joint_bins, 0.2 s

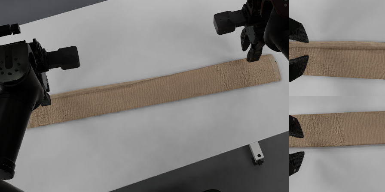R joints -58 -38 55 -49 26 11 84, 529 -407 49, -10 0 -100, 99 -10 -10, 30. L joints -68 18 -71 -45 -22 20 -80, 583 196 50, -4 0 -100, -100 8 4, 29. Camera 147 41 1084, 32 -10 -94, -31 -95 0

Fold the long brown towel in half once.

131 111 123 91 125 143 144 116 127 148 131 83 126 151 111 115
